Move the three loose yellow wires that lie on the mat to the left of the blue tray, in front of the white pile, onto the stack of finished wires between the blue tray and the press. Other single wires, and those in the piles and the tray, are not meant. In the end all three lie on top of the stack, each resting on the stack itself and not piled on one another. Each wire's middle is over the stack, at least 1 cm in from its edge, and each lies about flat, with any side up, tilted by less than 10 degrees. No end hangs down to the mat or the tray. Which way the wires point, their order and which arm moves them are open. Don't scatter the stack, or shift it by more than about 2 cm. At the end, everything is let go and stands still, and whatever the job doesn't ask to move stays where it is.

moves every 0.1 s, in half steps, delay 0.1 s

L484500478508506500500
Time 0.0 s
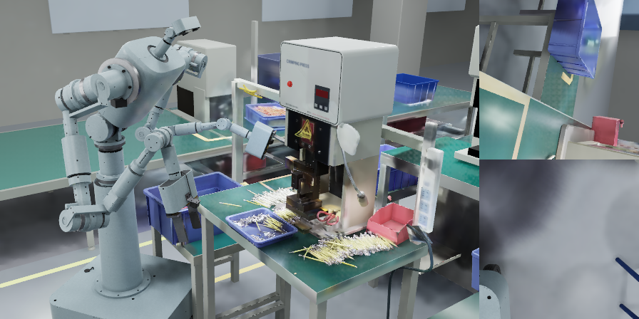C520 R462686595522597491468498405088e388676601 L550689790589535472532406485088e392672812

R497500495 L466506456518510500500
R497500495 L445508428531518498493
L426510401539524498493e453470513
L420512392543526499492e452468515
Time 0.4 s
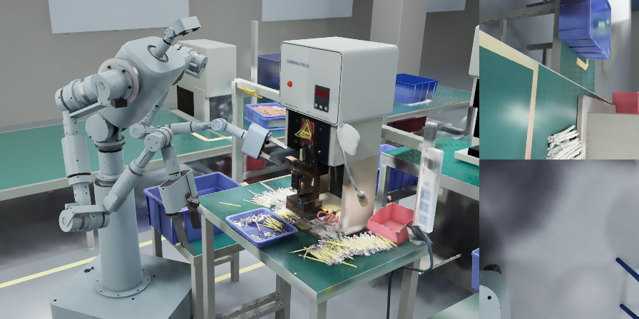C520 R462686595522597491468498405088e388676601 L543688778587538469527410465083e387669809

L416514391546528497494
L418512390544528497493
L418514392543528499494e465468483
L418514392544526497492e473476491
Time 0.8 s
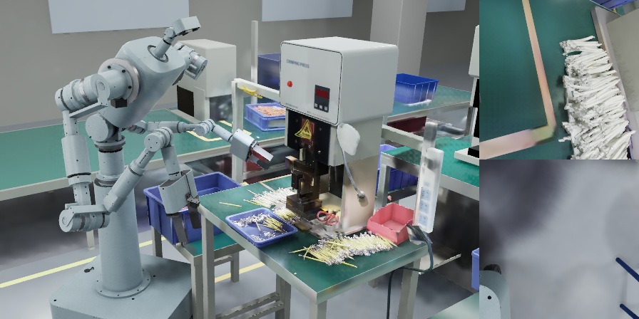C520 R462686595522597491468498405088e388676601 L527689755583545466513427433073e378662807

L420512390544526495494
L416518389546528497493
L418516392546528497494e505500487
L420516392544526497492e522516492
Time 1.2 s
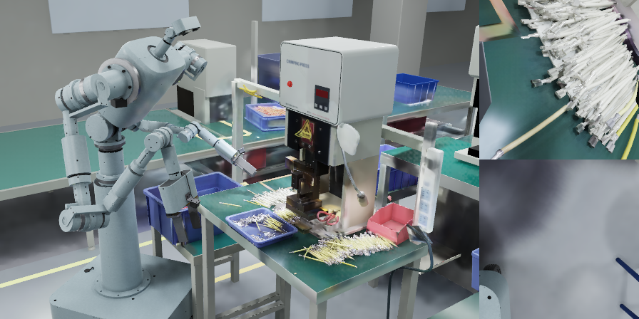C520 R462686595522597491468498405088e388676601 L510692732578554467494455411064e375658803

L424514393544526495494
L426512393544526495493
L427512395542526496494e565542470
L449508420531520496500e564540478
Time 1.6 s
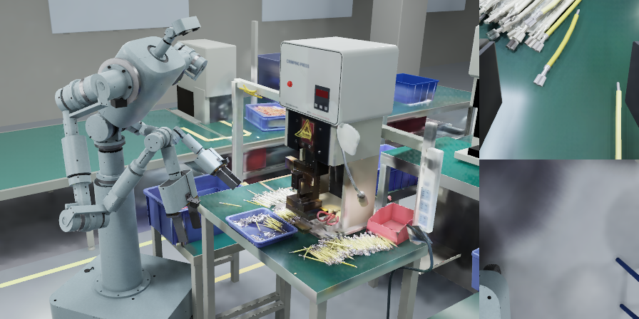C520 R462686595522597491468498405088e388676601 L493696710573562472475487404054e380661799

L467500442519514496500
L483502472509506498500
L494500491e513508498
Le510506502
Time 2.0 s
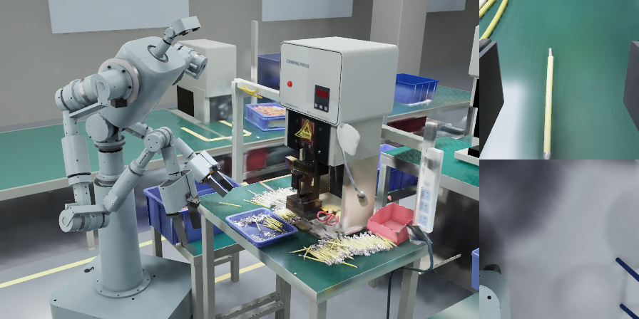C520 R462686595522597491468498405088e388676601 L487697700573564474466500406053e388666796

hold
hold
hold
L497514505502500502480
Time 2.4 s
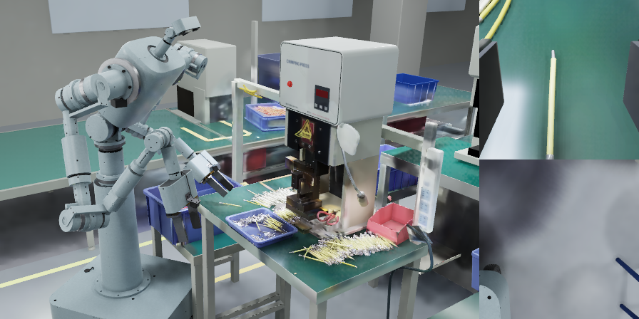C520 R462686595522597491468498405088e388676601 L487697701573563474466500406053e390667796

L496524509502502502480
L496526511500502500478e542532535
L496526511500502500483e557538540
L502510502500502498494
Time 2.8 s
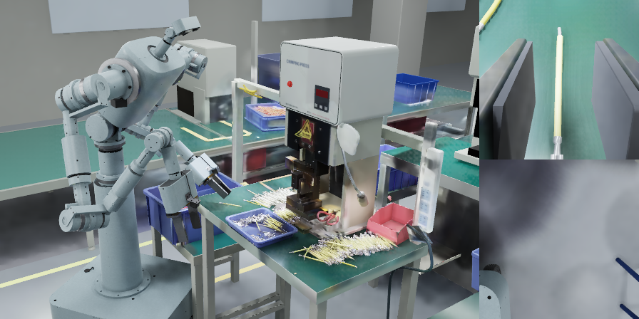C520 R462686595522597491468498405088e388676601 L486702703572565474466500406023e393669800

hold
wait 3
L502502500
L502506498
L502510498e542520513
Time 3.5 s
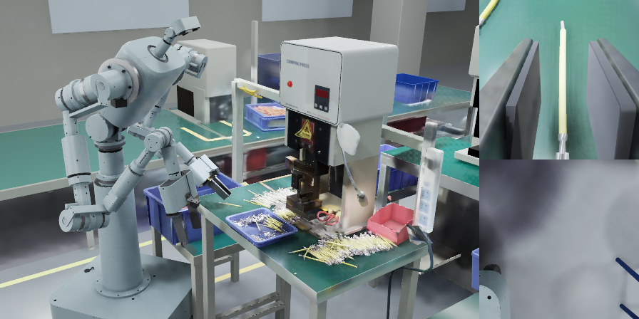C520 R462686595522597491468498405088e388676601 L486703703572564474465500406020e397672802

L502512500e554526517
L504508499
L502510498
L500512500e533514511
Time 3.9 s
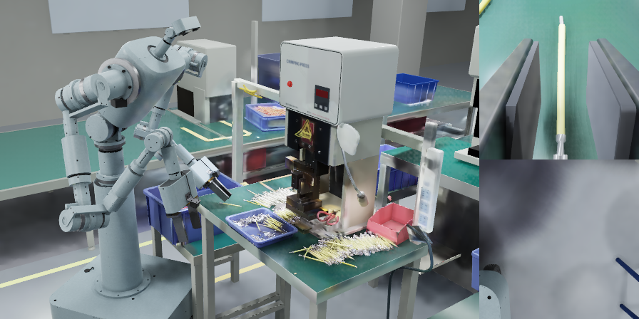C520 R462686595522597491468498405088e388676601 L486705702572564474466500406020e404675804

L500512500e540516512
L504508499
L502510500
L500508500
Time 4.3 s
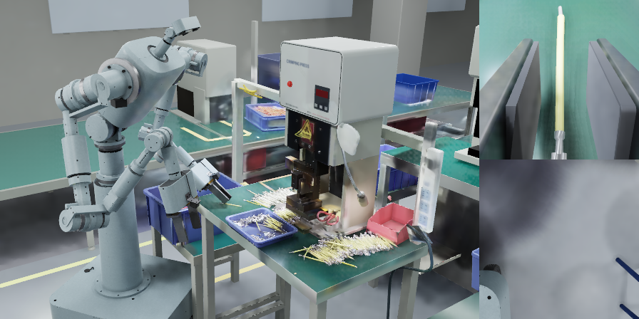C520 R462686595522597491468498405088e388676601 L486707702572564474466500406020e409677805

L500506500e517506506
L500506500e517506506
L502506500
L500500500
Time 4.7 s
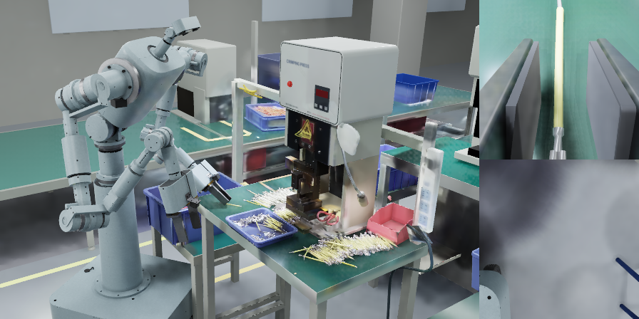C520 R462686595522597491468498405088e388676601 L486708702572564474466500406020e411678806

L500500500
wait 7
L500502500
L500502500500500500481
L500502500500500500481e516504503
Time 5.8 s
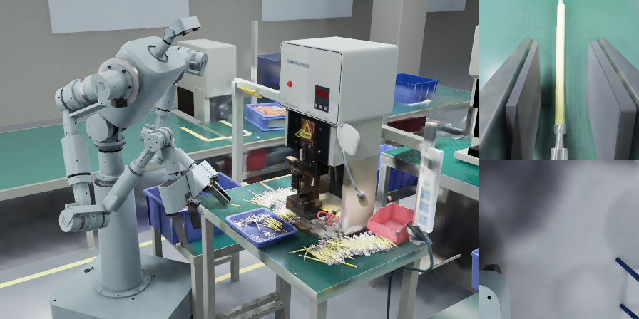C520 R462686595522597491468498405088e388676601 L486709702572564474466500406012e411678806

Le516504503
hold
hold
L500474500500502500498
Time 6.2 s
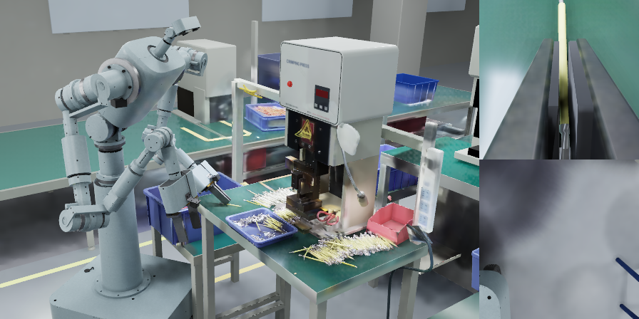C520 R462686595522597491468498405088e388676601 L486709702572564473466500406003e413678806

L500446500500506500498
L527430487500518500498
L552426476500526500498e573516492
L581456465498530500498e610520500
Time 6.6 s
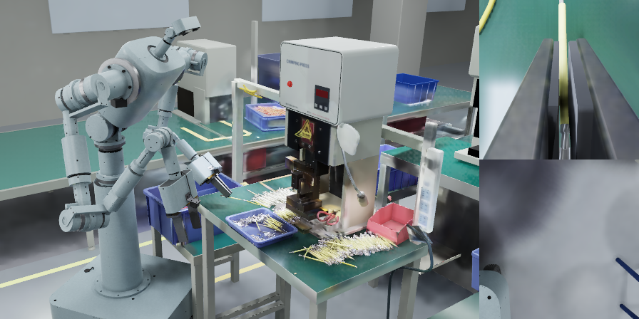C520 R462686595522597491468498405088e388676601 L489698701568565467456501410003e417679806

L605482456498536498498
L614494460498534498498
L612494460498534498498
L611496457500534498498
